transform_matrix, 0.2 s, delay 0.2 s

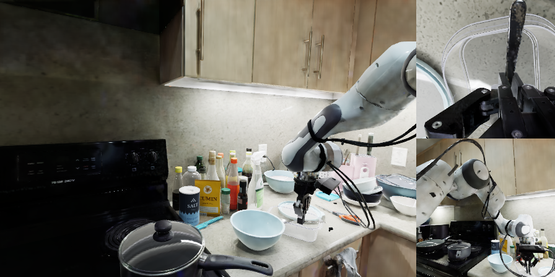R 648 -172 54, 2 0 -100, -33 94 0, 9. Camera 158 498 451, 88 -46 -12, -47 -88 2
matrix: -0.943 -0.333 0.019 0.648 -0.333 0.943 0.001 -0.172 -0.018 -0.005 -1.000 0.054; gripper: 0.009

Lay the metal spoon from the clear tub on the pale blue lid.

matrix: -0.932 -0.342 0.117 0.678 -0.343 0.939 0.018 -0.200 -0.116 -0.023 -0.993 0.127; gripper: 0.000
